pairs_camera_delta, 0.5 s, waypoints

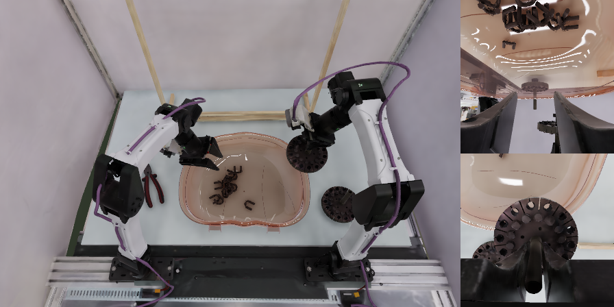R 229 -26 844, -54 41 74, -6 -89 45, 15. L -48 27 943, 39 55 74, 22 -84 50, 43. Camera 976, -4 -52 -85

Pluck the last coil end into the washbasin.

R: position x=+73 y=-21 z=+58 rotation rx=-2.2 ry=+10.7 rz=+9.7 grip=-15 | L: position x=+4 y=-8 z=-8 rotation rx=+0.0 ry=+1.8 rz=-1.0 grip=+1
